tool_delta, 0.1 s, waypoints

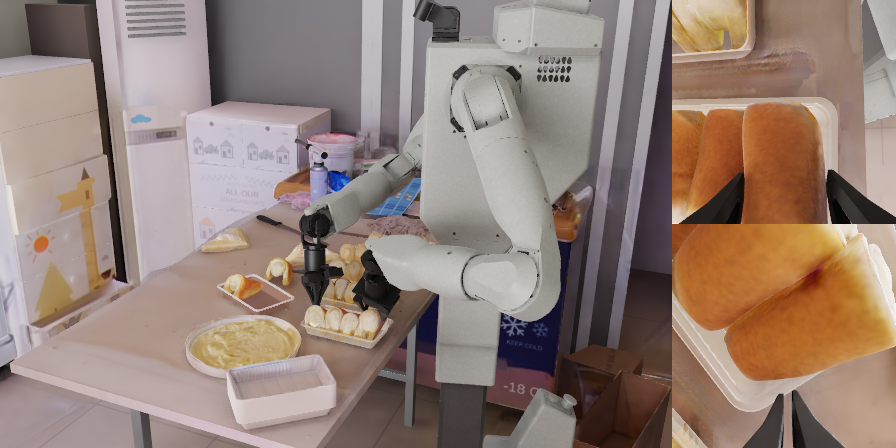R -53 861 1745, 2 96 -29, -83 -14 -53, 5. L 99 834 1637, 1 91 42, 87 21 -46, 50. Camera 903, 0 34 94, 100 0 0

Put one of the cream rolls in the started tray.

R500500500501501501500 L514493465498501500498
